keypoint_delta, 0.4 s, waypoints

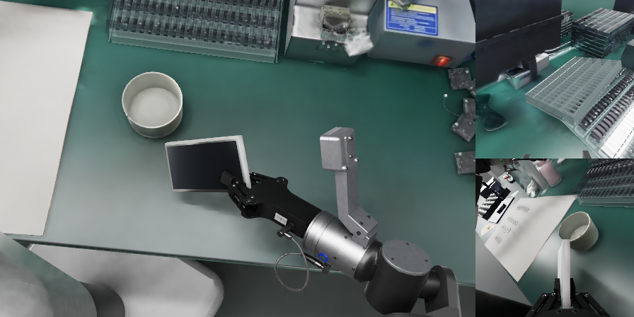R 44 736 176, -75 38 54, 64 60 47, 9. L -268 707 561, 59 58 56, 68 1 -73, 70. Camera 873, 7 96 27, 100 -7 0

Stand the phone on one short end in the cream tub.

R458435603505561436491542437
